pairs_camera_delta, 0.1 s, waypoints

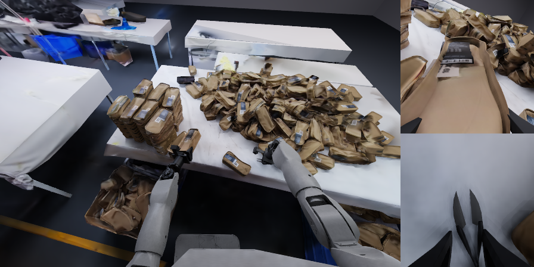R 449 195 992, -3 57 82, 42 -74 53, 33. L -79 92 878, 39 -63 67, 87 2 -48, 61. Base. Camera 926, 0 -60 -80

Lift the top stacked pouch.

R: position x=-5 y=+4 z=-3 rotation rx=+0.5 ry=+0.6 rz=+0.0 grip=-1 | L: position x=+1 y=+0 z=+0 rotation rx=+0.0 ry=-0.2 rz=-0.6 grip=-40 | base forward=+0 left=+0 turn_left=+0.0
